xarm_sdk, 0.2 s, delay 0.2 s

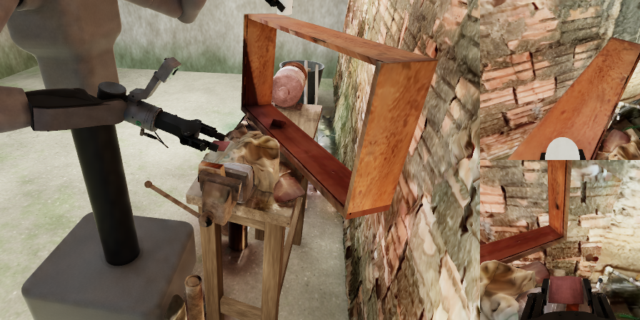R 441 -220 173, 95 -6 -30, -6 -100 0, 44. L 551 172 413, 74 -33 -59, -41 -91 0, 42. Camera 621 -882 516, -16 85 -50, 98 18 0
right.set_servo_cartesian([441.5, -219.8, 173.0, -179.0, -72.8, -4.5])
right.set_gripper_position(534)
left.set_servo_cartesian([550.5, 171.6, 413.3, -179.9, -54.2, -24.3])
left.set_gripper_position(502)

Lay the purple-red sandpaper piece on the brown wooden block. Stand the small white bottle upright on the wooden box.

right.set_servo_cartesian([432.9, -230.6, 137.1, -179.9, -72.1, -3.8])
right.set_gripper_position(455)
left.set_servo_cartesian([569.1, 182.2, 395.7, -180.2, -54.2, -22.9])
left.set_gripper_position(322)
